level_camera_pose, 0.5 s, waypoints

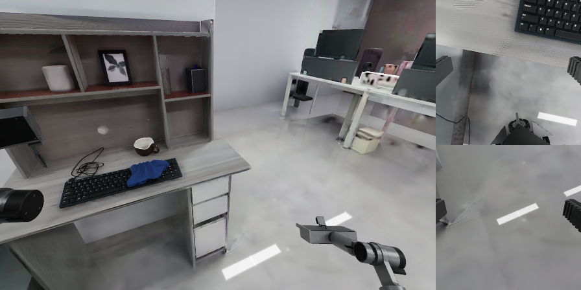R 401 698 527, 2 65 76, 100 -1 -2, 92. L -530 319 409, -16 96 23, 82 0 58, 92. Base. Head 0 30. Camera 549, 1 50 87, 100 -1 0
R600674382502565576600499498092 L367580352484596523582500558092 B500500500 E500500

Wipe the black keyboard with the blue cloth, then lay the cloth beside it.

L368580352484596523582499557092 B521488478
